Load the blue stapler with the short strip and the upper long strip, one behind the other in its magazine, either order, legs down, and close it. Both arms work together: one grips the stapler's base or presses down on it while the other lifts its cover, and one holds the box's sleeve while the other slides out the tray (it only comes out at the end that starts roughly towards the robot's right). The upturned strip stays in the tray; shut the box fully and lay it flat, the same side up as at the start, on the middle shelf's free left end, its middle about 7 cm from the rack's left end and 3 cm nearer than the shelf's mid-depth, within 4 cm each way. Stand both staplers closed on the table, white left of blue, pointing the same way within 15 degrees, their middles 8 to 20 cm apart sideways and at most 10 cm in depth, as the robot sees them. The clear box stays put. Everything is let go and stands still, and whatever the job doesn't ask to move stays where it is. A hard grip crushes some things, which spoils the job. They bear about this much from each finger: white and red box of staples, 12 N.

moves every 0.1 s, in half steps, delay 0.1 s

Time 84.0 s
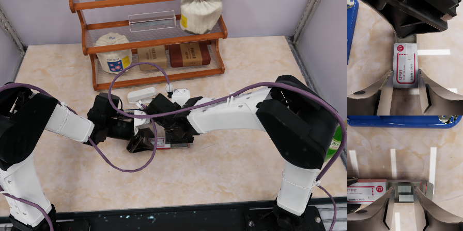C556 R503683355499582557600499504029 L486684350592540505506499400038

R502512498498494500500
R502510498
R502506498
R504508494
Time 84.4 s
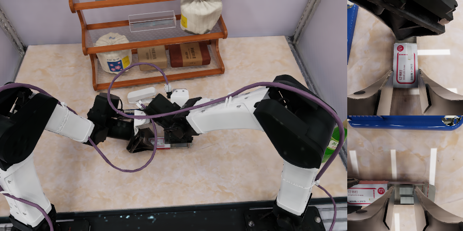C556 R502684356498582557600499505029 L486684350592540505506499400038

R507510492
R509510491
R507506492
R505504492
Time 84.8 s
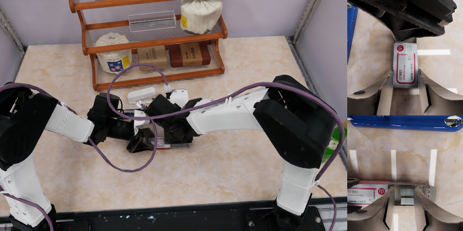C556 R502685355497582557600499507029 L486684350592540505506499400038

R502500494
R500496500
R500496500
R502496500
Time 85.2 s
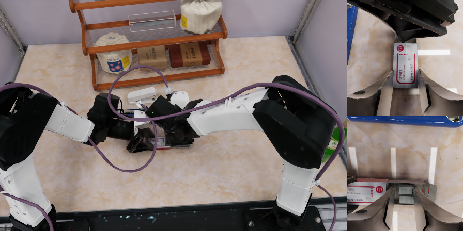C556 R503685355497583555600498508029 L486684350591540505506499400038

R502496502
R502496500
R500496500
R500496500
R500496500
R500496502
R500496502
R500496502
R498496502
R500496502
hold
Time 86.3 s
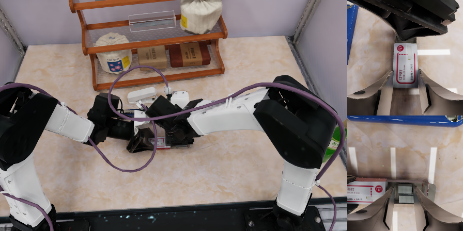C556 R503685355497583555600498508029 L486684350591540505506499400038

hold
R500498502500502500495
R500500502500502498495
R500500502500502498490
R498498502500500500490
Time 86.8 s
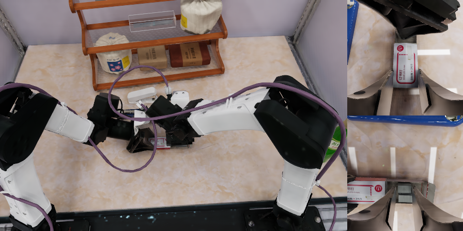C556 R503685354498583555600498508023 L486684350591540505506499400038

R496498504502500500491
R496498504502500500495
R496498504
R496498506
R498498506502502500506
R496498506
R496498504
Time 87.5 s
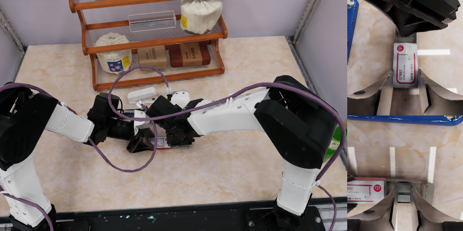C556 R503685354498583555600498507019 L486684350591540505506499400038

hold
hold
R502506500
R502506500
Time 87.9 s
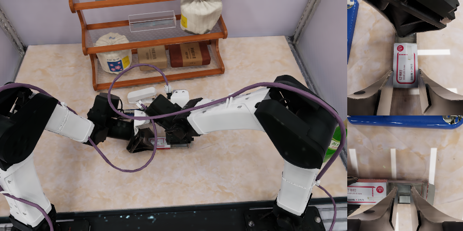C556 R503684355498583556600498506019 L486684350591540505506499400038

R502506498
R502504498
R502504498
R502504498
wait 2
R500496500
R500490500
R500476502502500500500
R498462504506498502500
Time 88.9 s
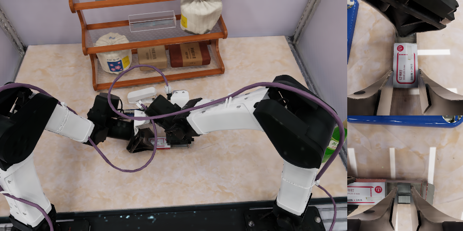C556 R503684355499583556600497506019 L486684350591540505506499400038

R499438510520498501500
R499416518536498503500
R495396540548498504500
R490390557554496504500
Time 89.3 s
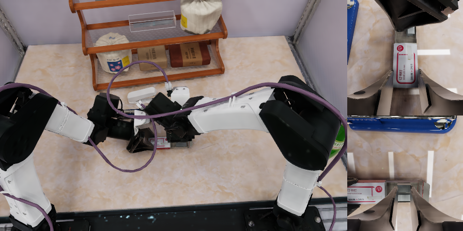C556 R503677357499577564600497505019 L486684350591540505506499400038

R489416589546498501500
R490440614536498501500
R485460621528498500500
R483476623524498502500
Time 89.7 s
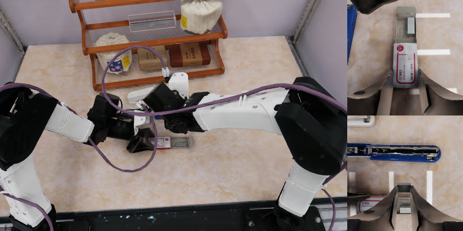C556 R502668371499565576600496504019 L486684350591540505506499400038

R482502581518494499500
R481520547512492501500
R480518523510490503500
R483516513508492505500
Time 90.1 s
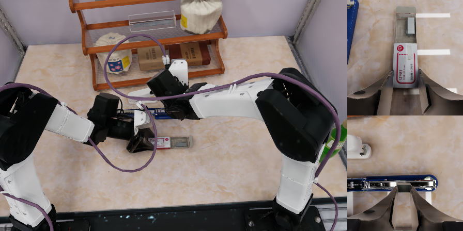C556 R502671381500561579600495504019 L486684350591540505506499400038

R490512505506494504500
R494512500502494502500
R498514496
R500516494
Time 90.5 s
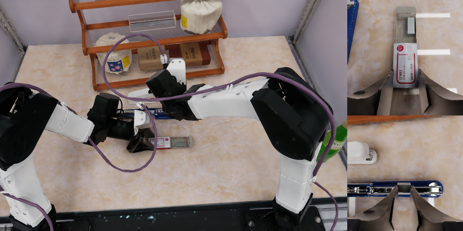C556 R500670382498559581600497504019 L486684350591540505506499400038

R500516494
R500514494
R500514494
R498512494
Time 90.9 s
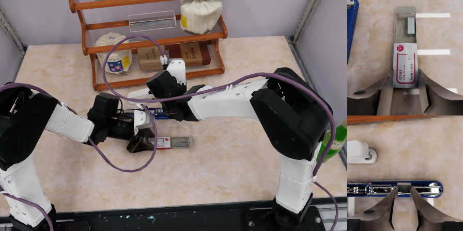C556 R500672382498559581600496505019 L486684350591540505506499400038

R496506496
R496502498
hold
hold
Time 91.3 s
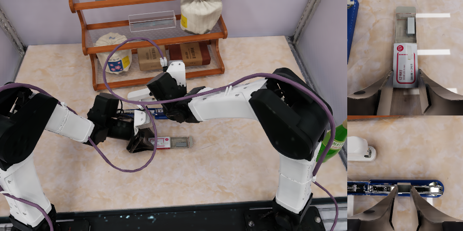C556 R500672381497559581600496507019 L486684350591540505506499400038

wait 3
R500504498500502500500
R500508498500504500500
R500512496
R502516498
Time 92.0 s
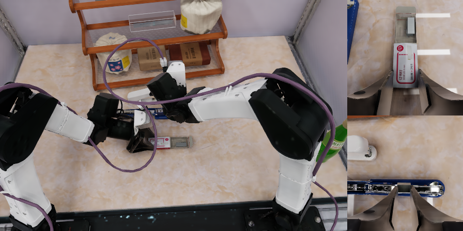C556 R500673381497560580600496507019 L486684350591540505506499400038

R502516498
R500512500
R500506500504504502500
R498504500504504502500
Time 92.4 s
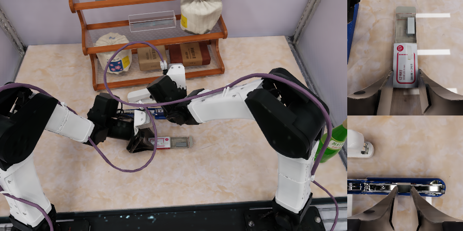C556 R500675381497560580600495507019 L486684350591540505506499400038

R498502496504504502500
R498498494504504502500
R498498494504504502500
R499496492
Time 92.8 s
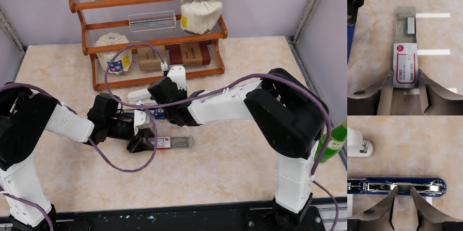C556 R501677380497560580600495507019 L486684350591540505506499400038

R496492496504504502500
R494490498504504502500
R494490498504504502500
R494490498504504502500
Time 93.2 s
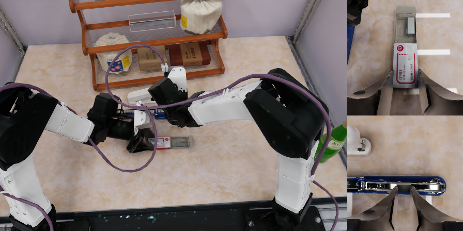C556 R501677380498561580600495507019 L486684350591540505506499400038

R494490498
R496490498
R496492500
R498494500
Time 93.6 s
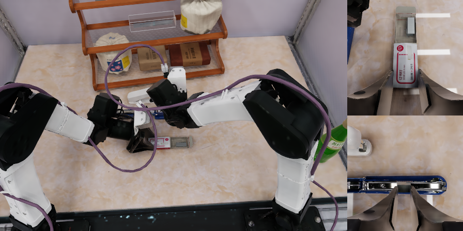C556 R501677380499559581600495505019 L486684350591540505506499400038

R498494500
R498494500
R498494500
R498494500
R498494500
R498496500
R498496500
R498496500
R498496500
R498496500
R498496502
R498496502
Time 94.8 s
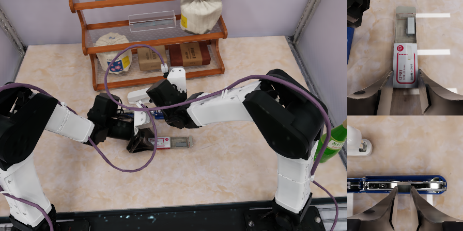C556 R501676380499559580600495505019 L486684350591540505506499400038

R498496502
R498496502
R498496502
R498496502
R498496502
hold
R498500502
R500502502
R500502502
R500504502
R498506504
R500508504
R500508504
R500508506
R500508506
R500508506
R498508506
R500508506
R500508504
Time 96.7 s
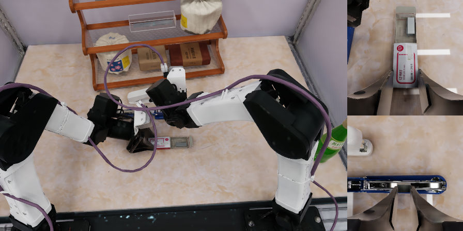C556 R500676380499559581600496505019 L486684350591540505506499400038

R500508504
R502510502
R504512500
R506512500
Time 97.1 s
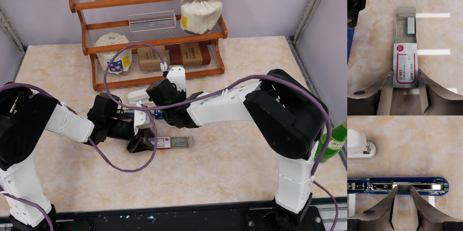C556 R500675380497558581600497505019 L486684350591540505506499400038

R506514498
R506512498
R504510496
R504506498
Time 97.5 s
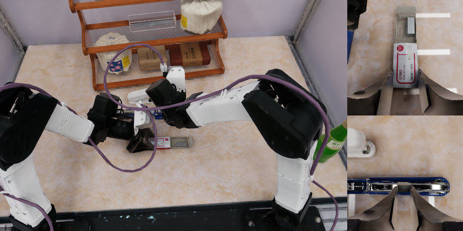C556 R500677380498559581600497505019 L486684350591540505506499400038

R504504498
R504504498
R502504498
R502504496
R502502498
R502502498
R504502498
R502502498
R502502498
R502502498
R502502498
R502502498
R502502496
R502502496
R502502494
R504504494
R504504496
R504502498
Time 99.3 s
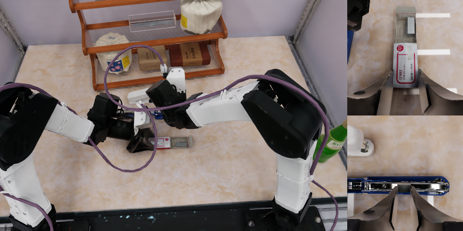C556 R500677380498559581600496505019 L486684350591540505506499400038

R502504498
R502504498
R502504498
R502506498
R502504498
R502504498
R502504498
R502504498
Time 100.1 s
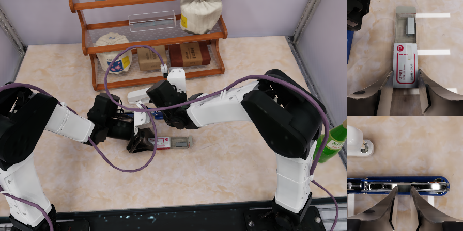C556 R500677380498559581600496505019 L486684350591540505506499400038

R502504498
R502504498
R502504498
hold
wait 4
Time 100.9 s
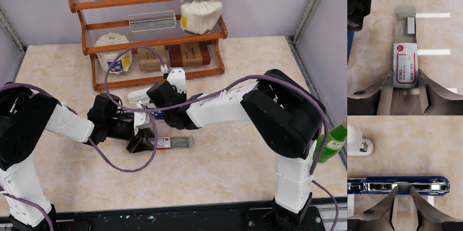C556 R500678380498559581600496505019 L486684350591540505506499400038

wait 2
R502500500500500500522
R502500500500500500522
R500500500500500500518
hold
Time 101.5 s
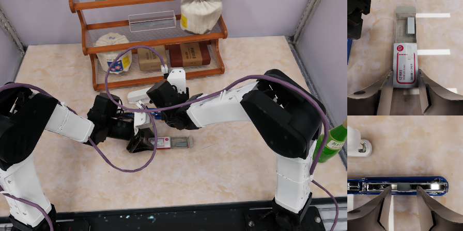C556 R501678380499559581600496505040 L486684350591540505506499400038

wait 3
R498490498
R498480498
R497472482
R499462466
R503464430488500501500
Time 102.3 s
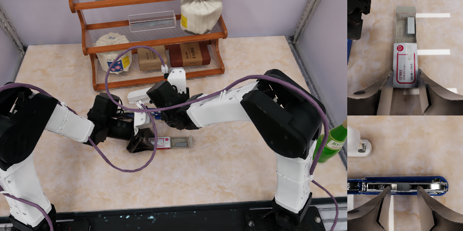C556 R501677379499559581600496504040 L486684350591540505506499400038

R509468398478500500500
R517482379464502503500
R521492375451504506500
R522506391453506509500
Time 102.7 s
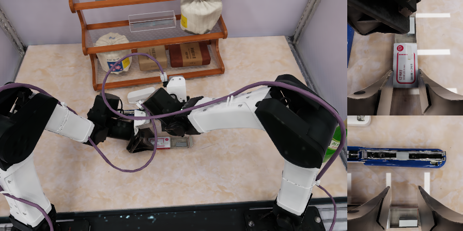C556 R503677364500571571600494507040 L486684350591540505506499400038

R519516405455506507500
R509518434471506508500
R499516460483504509500
R491502481495502510500
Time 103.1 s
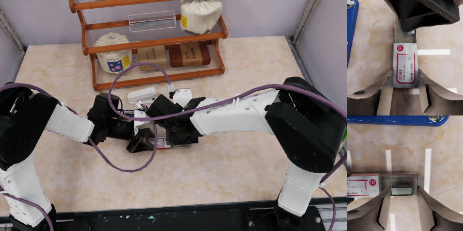C556 R507682352503583556600494505040 L486684350591540505506499400038

R486492495499502510500
R482484503503502510500
R480482505503500510500
R482482505505500508500
